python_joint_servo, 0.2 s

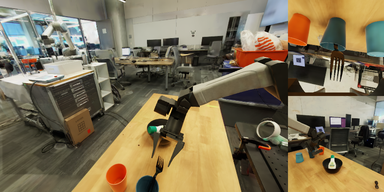R joints 4 144 116 -43 -52 101, 517 200 187, 13 80 -58, -98 4 -17, 50. Camera 445 433 519, 41 -81 -43, -90 -42 -6
arm.servo_j([0.074, 2.516, 2.019, -0.754, -0.912, 1.756])
arm.gripper.move(0.050)

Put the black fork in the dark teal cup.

arm.servo_j([0.076, 2.511, 2.018, -0.750, -0.914, 1.755])
